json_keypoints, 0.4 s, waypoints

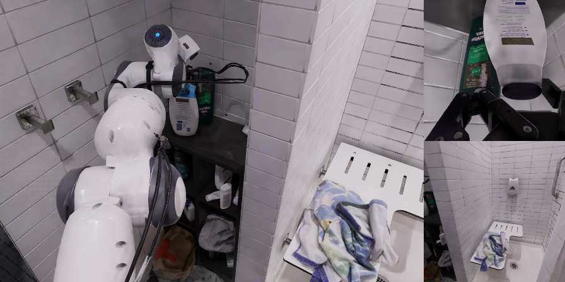R 931 -59 345, 66 -9 -75, 14 99 1, 71. Camera -93 -169 915, 78 1 -63, 1 -100 0
{"arm": {"points": [851.5, -48.0, 434.1, 924.4, -103.3, 344.3, 937.0, -13.7, 345.0]}}

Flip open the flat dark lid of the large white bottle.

{"arm": {"points": [852.3, -45.3, 447.1, 927.4, -100.4, 359.0, 939.4, -11.1, 359.5]}}
